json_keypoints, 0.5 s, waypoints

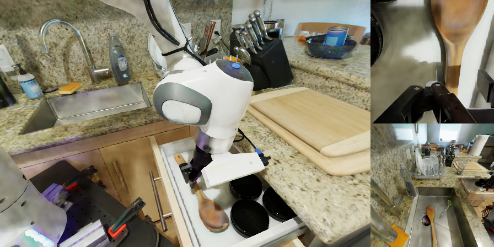R 338 -243 89, -2 22 -97, -84 52 14, 45. Camera 44 -436 522, 66 51 -55, 57 -82 -7
{"arm": {"points": [340.9, -269.9, 206.3, 365.1, -259.8, 84.8, 310.8, -226.1, 93.9]}}

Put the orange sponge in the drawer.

{"arm": {"points": [366.7, -122.8, 332.2, 390.6, -112.6, 210.7, 336.5, -79.0, 219.9]}}
